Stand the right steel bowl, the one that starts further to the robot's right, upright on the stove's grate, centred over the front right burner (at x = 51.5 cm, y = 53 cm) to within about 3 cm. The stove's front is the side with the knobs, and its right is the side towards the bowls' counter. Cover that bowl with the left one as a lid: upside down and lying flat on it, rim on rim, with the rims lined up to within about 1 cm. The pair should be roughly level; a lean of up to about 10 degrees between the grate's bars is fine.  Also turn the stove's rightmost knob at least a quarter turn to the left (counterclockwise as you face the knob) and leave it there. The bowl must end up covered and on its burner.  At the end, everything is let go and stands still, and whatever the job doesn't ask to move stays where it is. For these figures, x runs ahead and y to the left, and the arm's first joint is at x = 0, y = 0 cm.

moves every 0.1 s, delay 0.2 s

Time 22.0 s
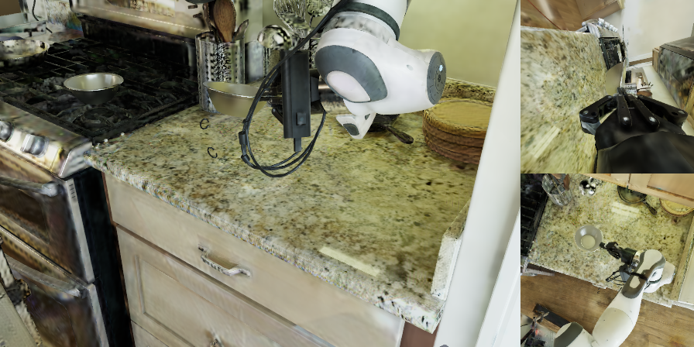C529 R500576466433532567501410544003e456489374

R431480536459523546497
R428487540457523547497
R427491542457523548497
R426495544456523548497
R426498544456522548497
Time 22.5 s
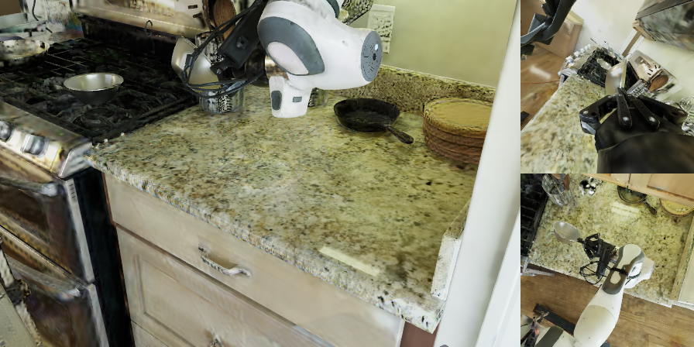C529 R477567479431525568554456571003e445478378

R426500544455521548497
R427502544455520548497
R429504543455519548497
R431506543456518548497
R436507541457517546497
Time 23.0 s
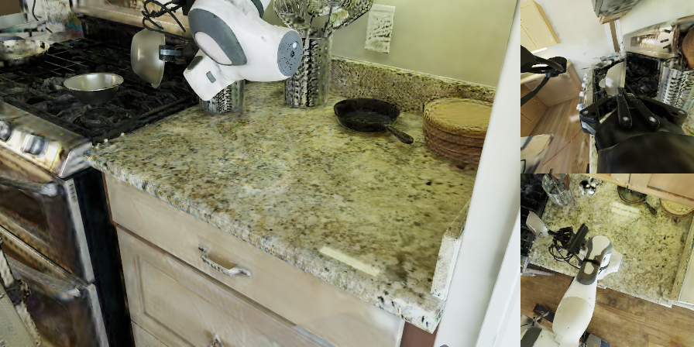C529 R449567498431519570572535561003e436474384

R440509539459516544497
R447510536462514540497
R453511533466513537497
R464512527472511530497
R472512522477510524497
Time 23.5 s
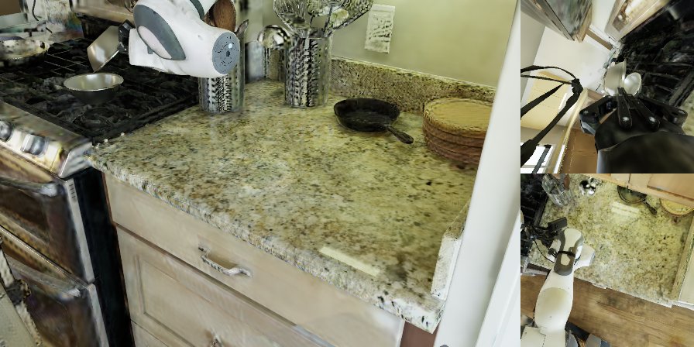C529 R424568514432516571542588520003e431473391

R486510515485508516497
R495508510490506509497
R501506506494505505497
R503505505495505503497
R503505505496504502497
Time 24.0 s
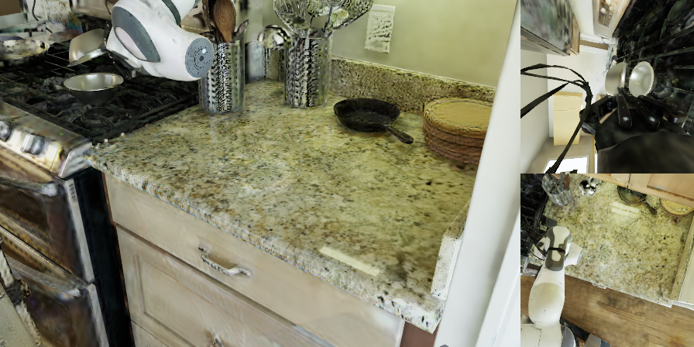C529 R415570520432515572521598500003e429475395

R503505504496504502497
R501505503497503501497
R499503502498502501497
R498502501
hold
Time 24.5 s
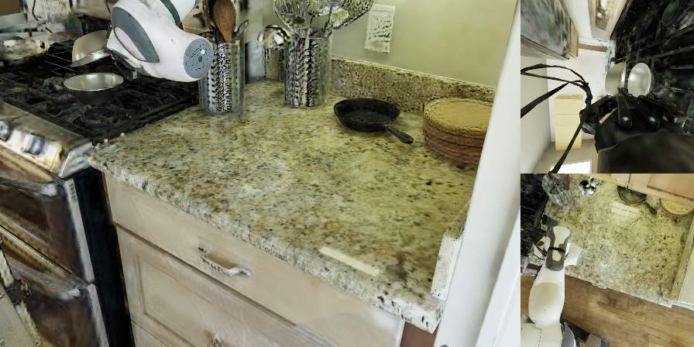C529 R416571521434516574519598496003e430475395

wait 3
R493505506500499501497
R486510512500498503497
R487510512500498503497
R486511517501498504497
R489511518501498504497
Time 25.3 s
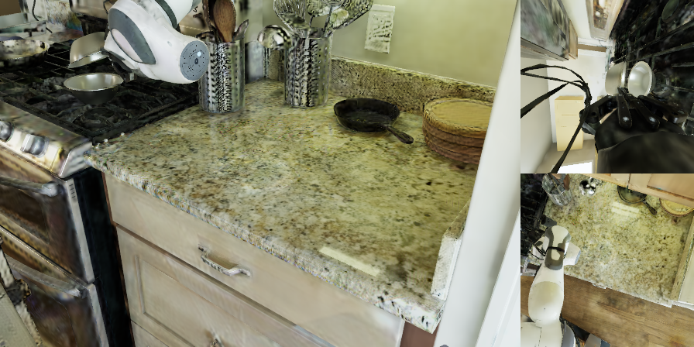C529 R413572522434515573517598495003e430476396

R490510518501498504497
R493510516501498503497
R495510514501498503497
R498507510
R500507507
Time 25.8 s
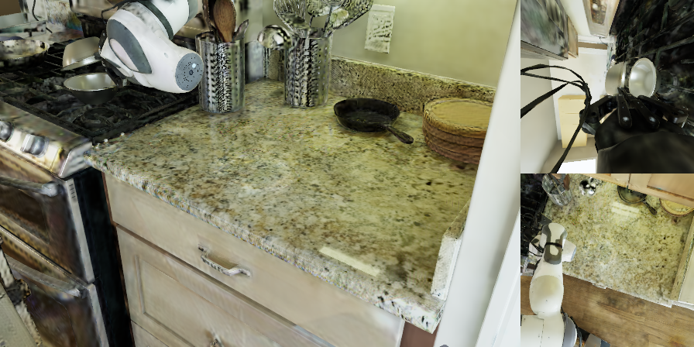C529 R408576527431512572513599496003e432481401

R501507504500499501497
R501506503
R501507501499499501497
R502508501
R502508501
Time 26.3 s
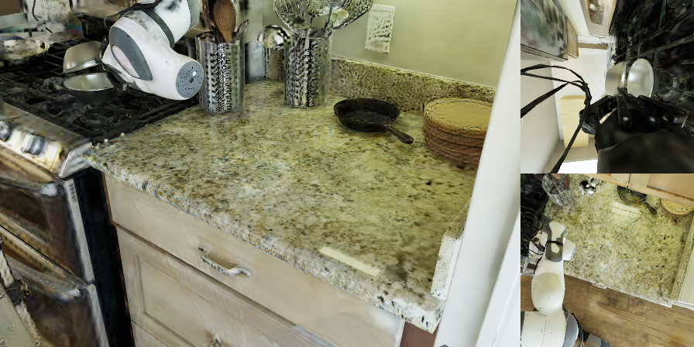C529 R408579528431511572511599495003e433484403

R502506501
R502504501
R502502501
R502501501
R502501501
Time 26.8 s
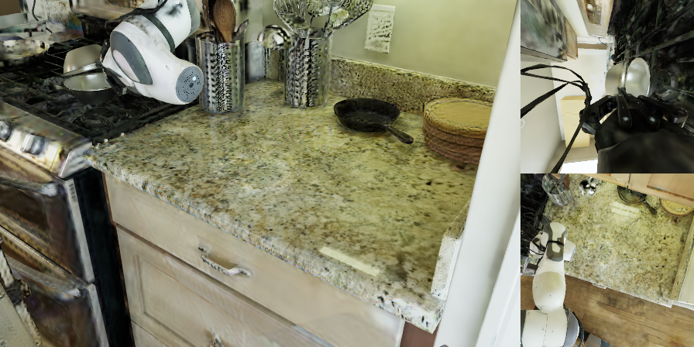C529 R408581528431511572510599494003e434486403

R502501500
R501502499
R500502498
R499502498
hold
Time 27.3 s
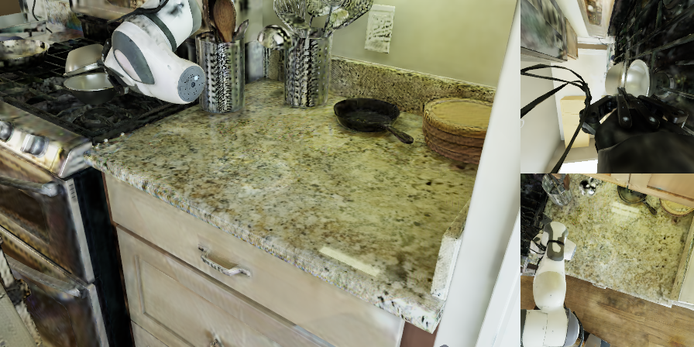C529 R409581529431511572510599495003e434486403

hold
hold
hold
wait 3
R500498500500500501514
R500498500500500501505
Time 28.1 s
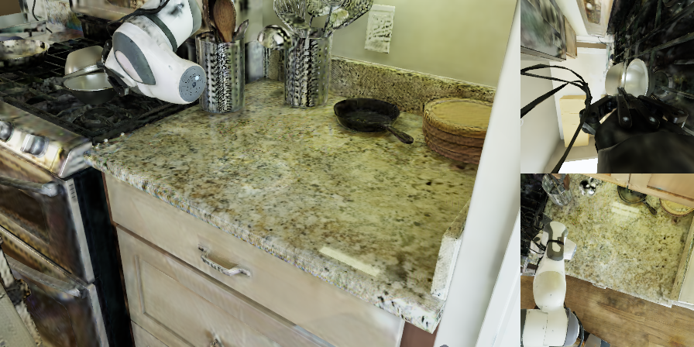C529 R408582528431511571511599495003e434486404

hold
R500500499500500501495
hold
hold
hold
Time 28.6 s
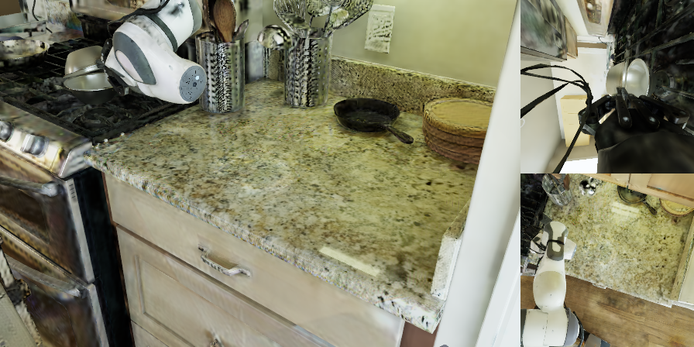C529 R408581528430511571510599495008e434486404

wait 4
R501503499
R503506498499501500500
R503509497
R504511496499502501500
R504512496498502501500
R504513497
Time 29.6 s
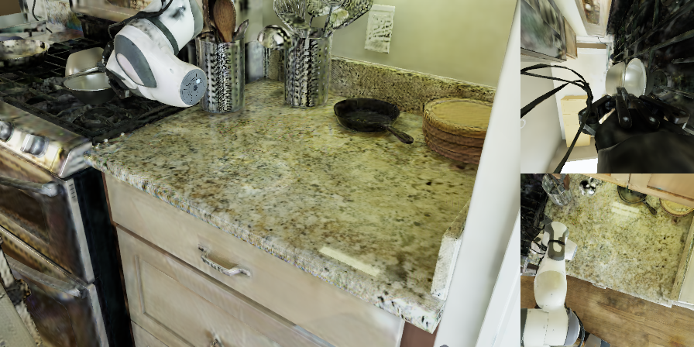C529 R409583528431511571509599493008e435487404

R504512496498502501500
R505512496
R506512496498502501500
R507512495
R506511496498502501505
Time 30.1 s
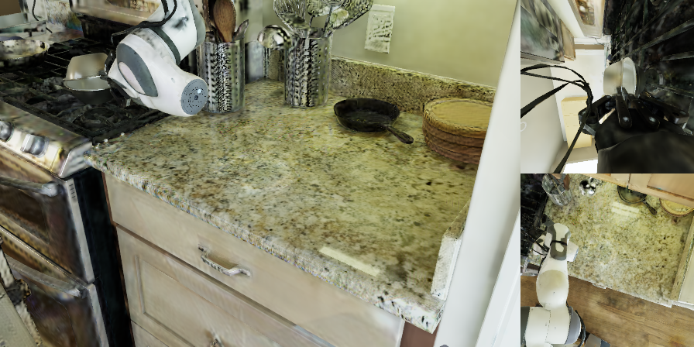C529 R410588526431512572507599491008e436489405

R505510497
R503509499499501501513
R501509500499501501510
R501507502500501501508
R501507503500501501510
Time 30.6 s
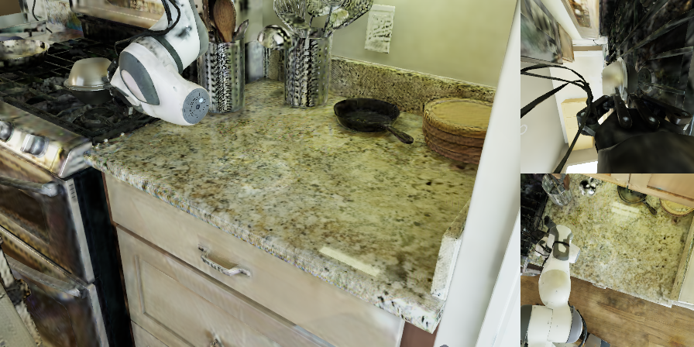C529 R411592525432512572506599489019e438491405

R502507504500501501510
R502505504500501501508
R502503504
R502502504
R502500504
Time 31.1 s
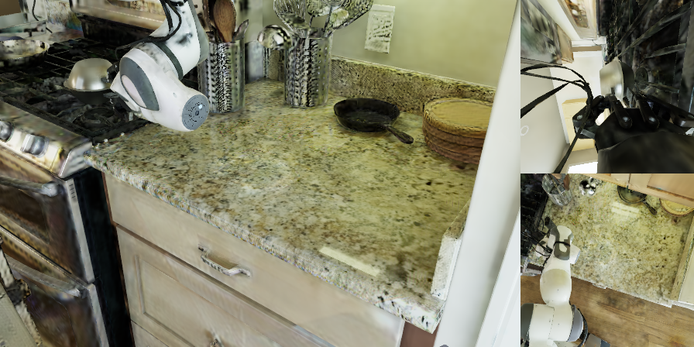C529 R411594525432512572504599488033e438493406

R502500503
R502500503
R501500502
hold
hold
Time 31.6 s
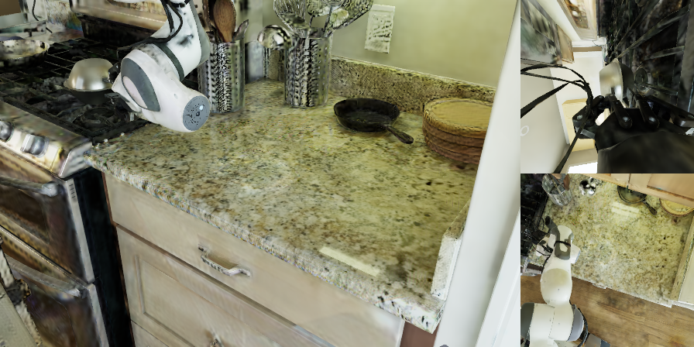C529 R411595525432511572504599488033e439493406

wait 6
R499501502
R498501504
R496501506501500500500
R496502507
R496502508
R496503508
R496503506
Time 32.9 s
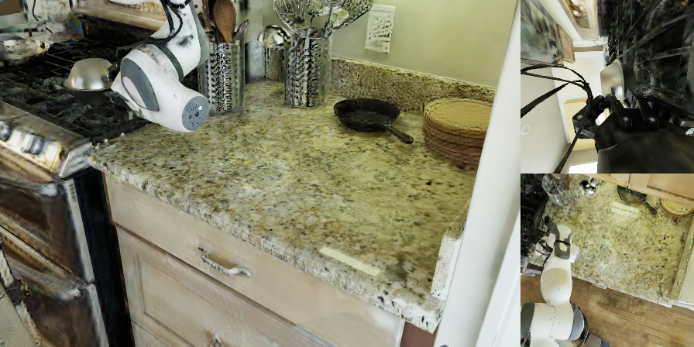C529 R410594527432510572503599489033e439494406

R497503505
R498504504
R499504503
R499504503
R498504503
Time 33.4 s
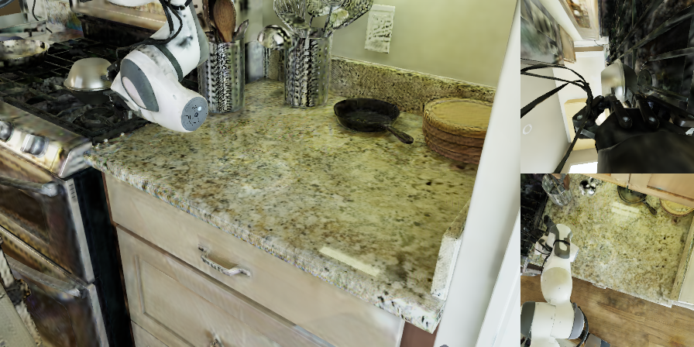C529 R410594528432509572502599490033e439495407

R498503502
R498502502
hold
hold
hold
R502500500
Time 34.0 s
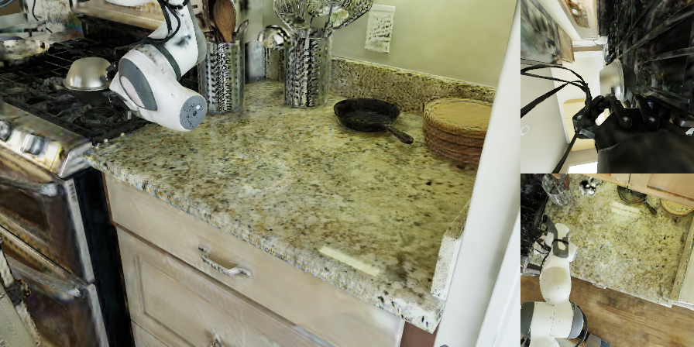C529 R409595529432511572504599489033e439495407

hold
hold
hold
hold
hold
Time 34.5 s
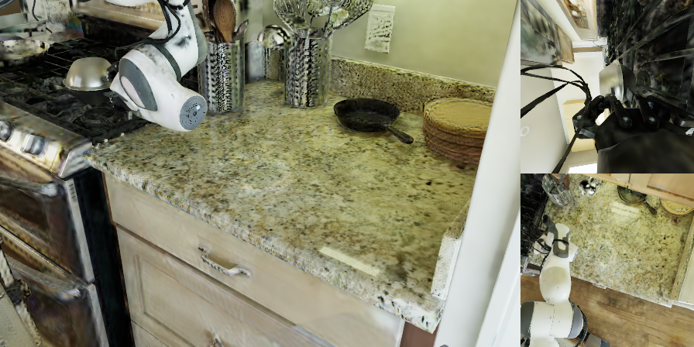C529 R409595529432511573504599489033e439495407

R503499496
R506499492
R512497486
R517494479
R521484473
R522475466
R505471452509498492500
R487471439516498483500
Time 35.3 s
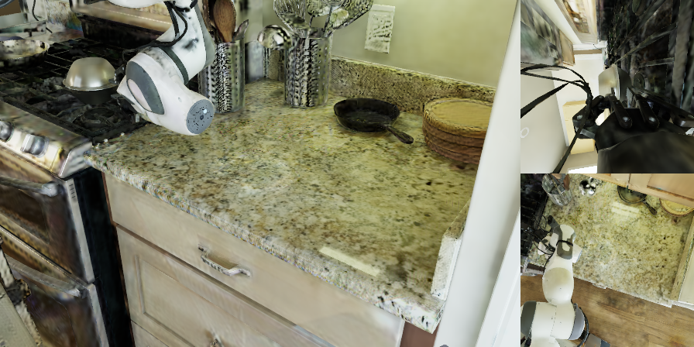C529 R415595527434510574503599489033e440494406

R470475429523499474509
R461477426527501470509
R458482425531502465512
R458485426533503461500
R459491429535504457508
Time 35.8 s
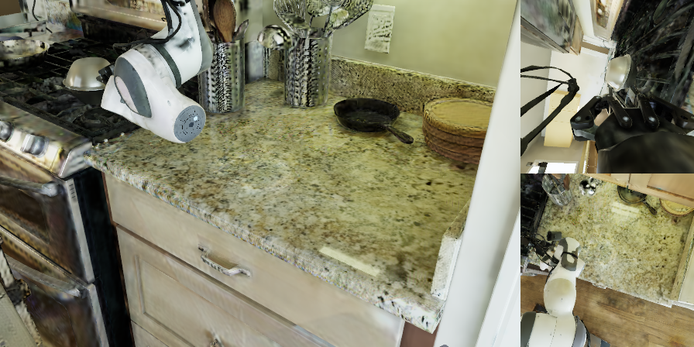C529 R412589510437507577528595515042e438484397

R462495435534504456500
R471495450525503467500
R472499456524504467505
R481497469518503476500
R478501469521503471500
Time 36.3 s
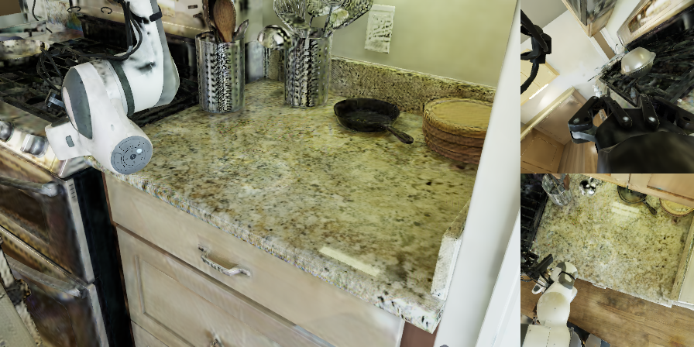C529 R399590489444505583572553545051e433475391

R482499475516502478500
R479505473521503471500
R475512472525504464500
R472520472528504458507
R469527473528505456507
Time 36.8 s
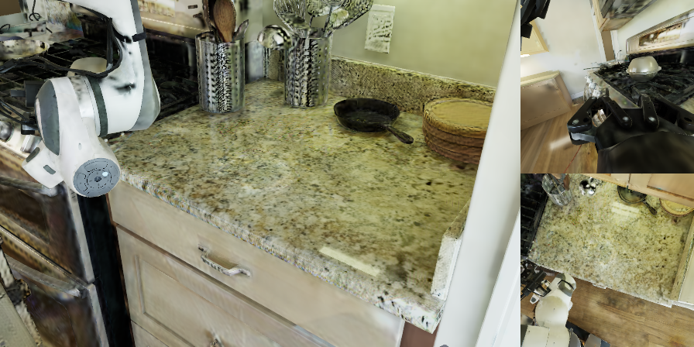C529 R393593482449504586586510550055e434476392

R471530478526505458506
R473530482524505461500
R478526487521504466500
R481522491519503470500
R485516495515502475500
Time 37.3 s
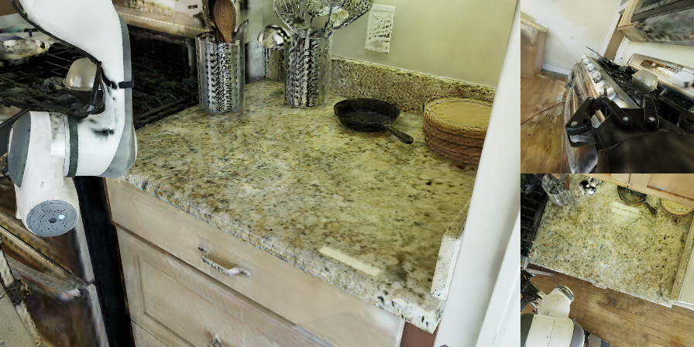C529 R385603474455502589578453541062e438484398

R488512498513502479500
R491505500509501487500
R493500500506500494500
R494496500503500499500
R495494500
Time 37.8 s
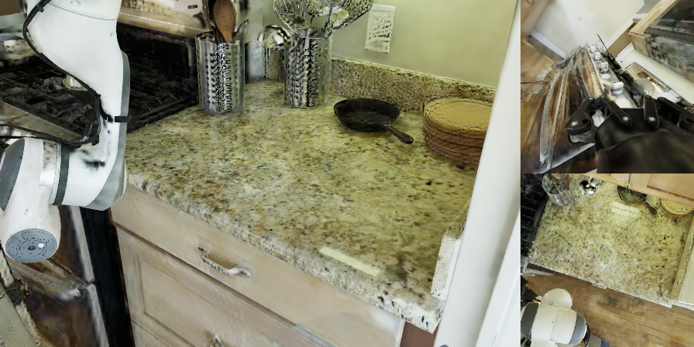C529 R382610472458501591560425529063e441493404

R495493500
R494493499
R494494499
R495495498
R496497498
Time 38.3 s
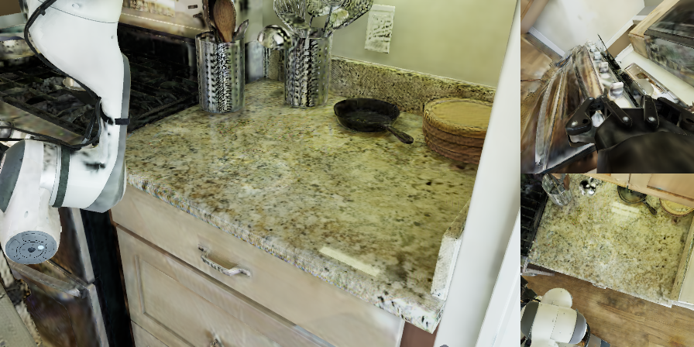C529 R382610473458500591559424527063e441494404

R497498498
R499498499
hold
hold
hold
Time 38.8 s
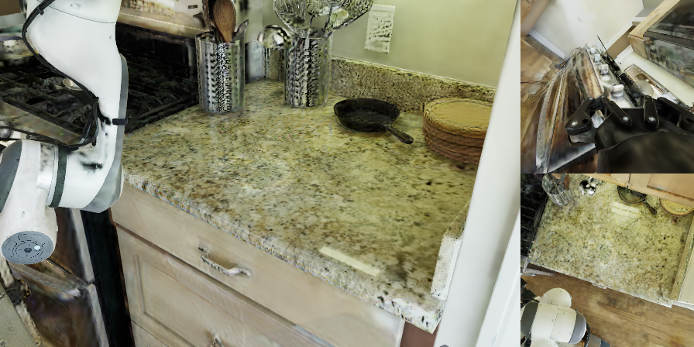C529 R380609472458499591560424527063e441494405

hold
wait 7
R497502510
R495504521
R495506529
R494510533
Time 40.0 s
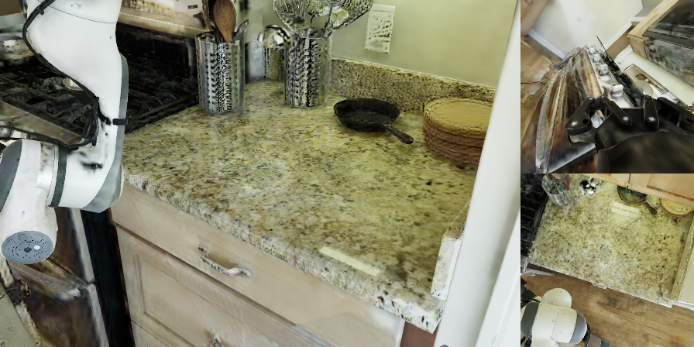C529 R380608473458499591560425527063e441494404

R492513531
R490515529
R490515526
R490515523
R493514517
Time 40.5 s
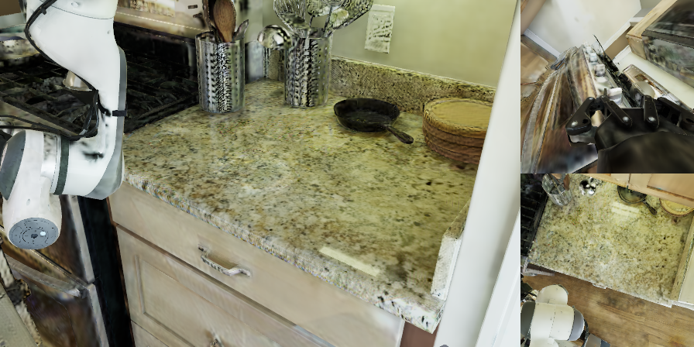C529 R379608482458497591561425526063e439494406

R495513511
R497512507
R498512506
R498512505498500499460
R498511505498500499460
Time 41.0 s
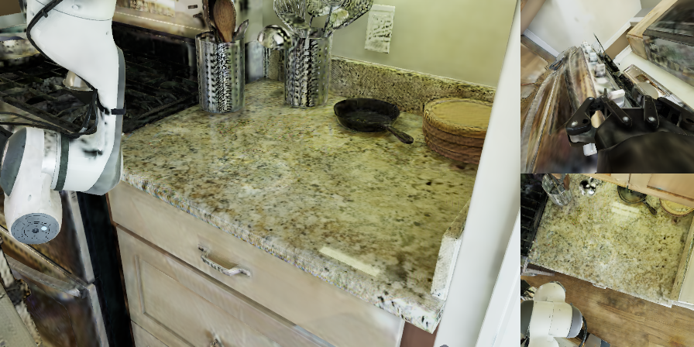C529 R377608486458497591561425526063e438496408

R498510505499500499460
R499506505500500499460
R502502505501500499460
R504500503501500499460
R504500503501500499460
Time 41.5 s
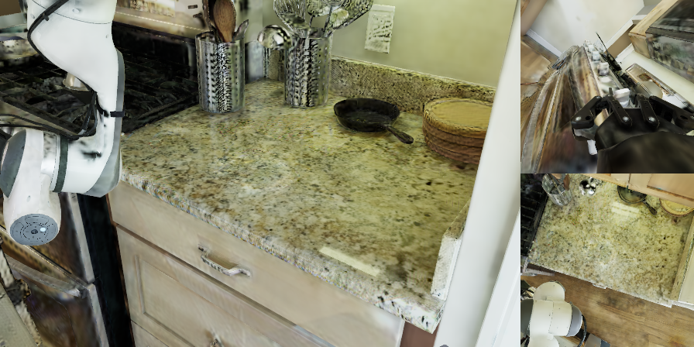C529 R376611486458499591560425528041e438497409

R504500503
R504500503
R504500503
R504500503
R503501503498497496490
R503501503496494493490
R502502503492490488490
R501503502489485483490
R501503502486482480490
R501504502485481478490
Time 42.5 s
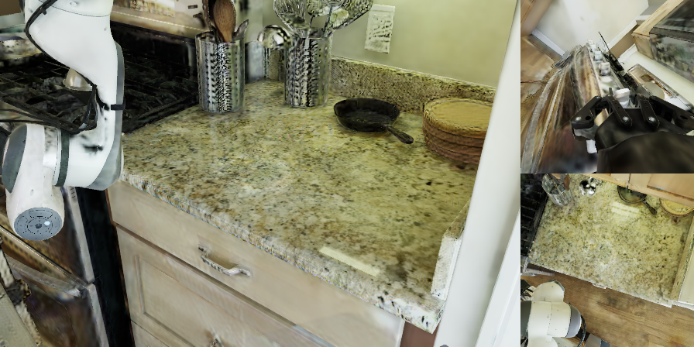C529 R376611486454504589556424532041e436493408

R501504501484481478490
R501504501484481478490
R501504501485481479490
R501504501485481479490
R501504500485482480490
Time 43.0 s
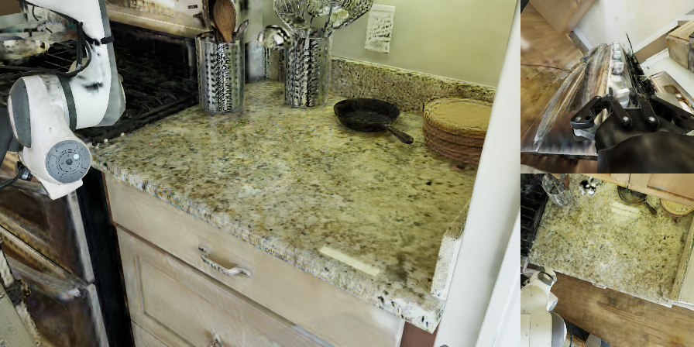C529 R375612486440531574528421555041e423479404

R502505500486482480490
R502505500486482481490
R502505500487483481490
R502505499487483482490
R502505499488484482490
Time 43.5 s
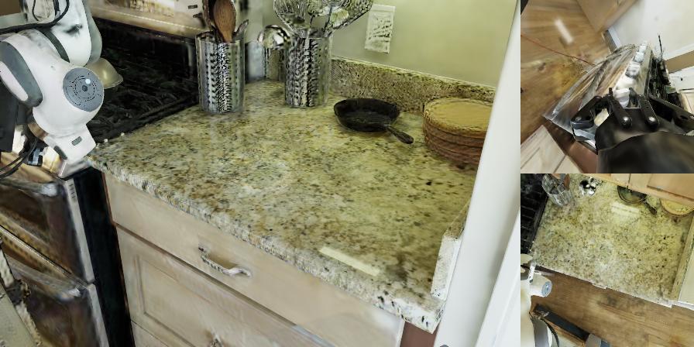C529 R374613485436557551495430572041e413472401

R503505499488484482490
R503505499488484483490
R503505499488484483490
R503505498488484483490
R503505498488484483490
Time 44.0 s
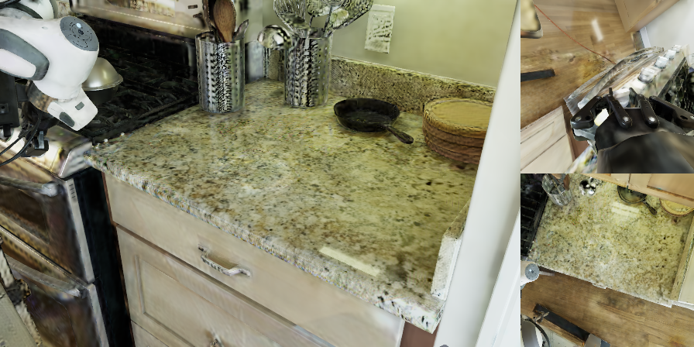C529 R374614484443577528466447578041e405469401

R504505498488484482490
R504505498487483483490
R504505497487483483490
R504505497487483484490
R505505497486484485490
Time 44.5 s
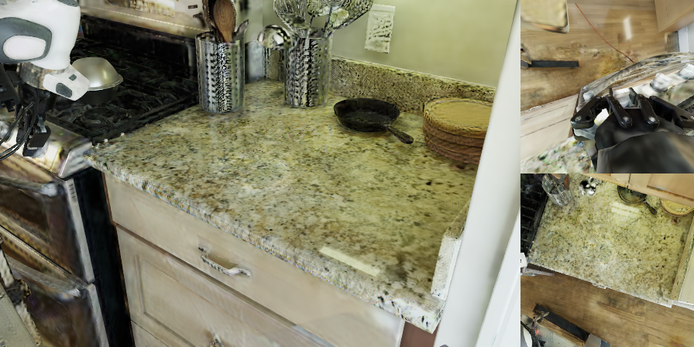C529 R375615483459591505442469575041e398469402

R505504497488486487490
R505504498489487489490
R504504498492491493490
R504504498494494496490
R504504499495496498490
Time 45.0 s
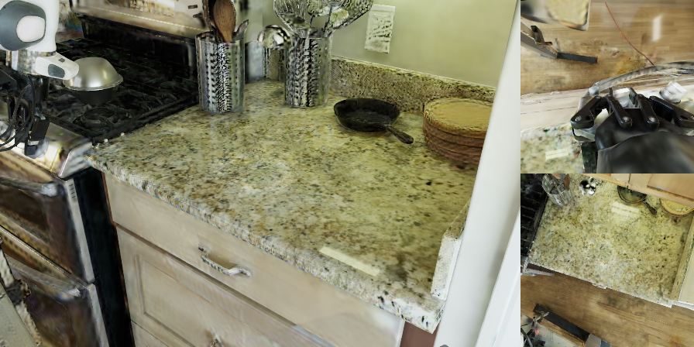C529 R375615483476596488427490567041e393470404

R504504499496497498490
R504504499497497498524
R503503499497497499524
R503503499498498499524
R504503495498499499517
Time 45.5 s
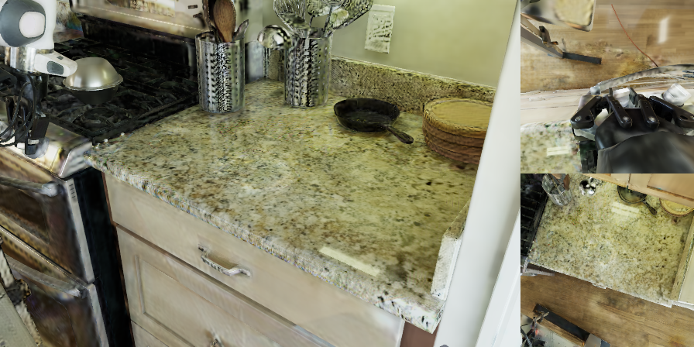C529 R375616483478596485424493565044e392471406

R507493492498500499508
R508482492
R513468495
R519457495
R526454495
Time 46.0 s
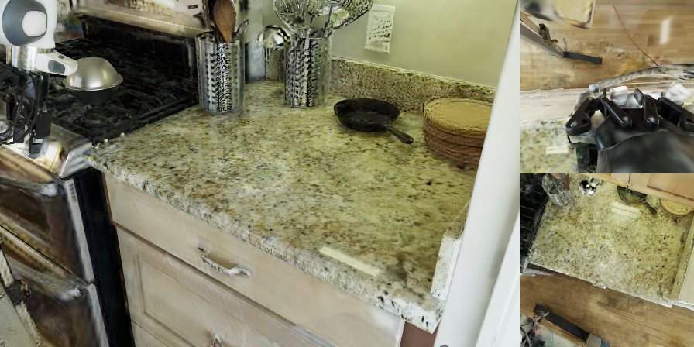C529 R375615485479596483424495564064e392472407

R531456495
R524469492
R516481490
R508490488
R504494487
